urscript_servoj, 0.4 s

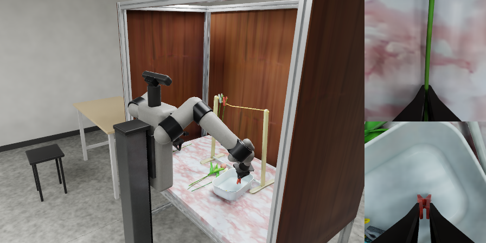R joints -30 53 -50 -103 15 40 -37, 485 -172 66, 16 35 -92, 91 -42 0, 12. L joints -11 37 -2 -81 18 62 -21, 523 405 17, 32 -2 -95, -8 -100 0, 3. Torso joints 665. Base. Camera -650 -967 895, 62 71 -34, 75 -66 0
servoj([-0.5208, 0.9174, -0.8653, -1.7996, 0.2550, 0.7006, -0.6475]) # right
rq_move(222) # right
servoj([-0.1933, 0.6400, -0.0392, -1.4161, 0.3177, 1.0756, -0.3713]) # left
rq_move(248) # left
set_torso([0.665])
set_base([0.000, 0.000, 0.0000])

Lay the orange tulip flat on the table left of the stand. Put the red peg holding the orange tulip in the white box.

servoj([-0.5203, 0.9076, -0.8692, -1.7963, 0.2533, 0.7085, -0.6400]) # right
rq_move(255) # right
servoj([-0.1977, 0.6371, -0.0409, -1.4118, 0.3141, 1.0721, -0.3750]) # left
rq_move(255) # left
set_base([0.000, 0.000, -0.0001])
